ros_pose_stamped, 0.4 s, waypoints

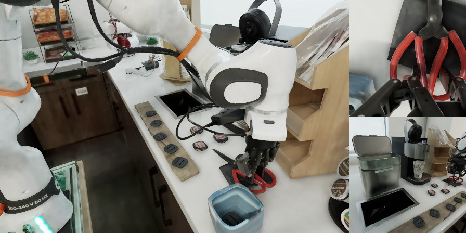R 548 -230 33, -4 -1 -100, 99 12 -4, 31. Camera 206 -551 478, 32 81 -49, 91 -42 -9
pose: {position: {x: 0.5476, y: -0.2298, z: 0.0329}, orientation: {x: -0.664, y: -0.748, z: 0.015, w: 0.011}}
gripper: {position: 0.0312}

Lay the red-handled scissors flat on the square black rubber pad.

pose: {position: {x: 0.5601, y: -0.2335, z: 0.0227}, orientation: {x: -0.667, y: -0.745, z: 0.000, w: 0.005}}
gripper: {position: 0.0003}
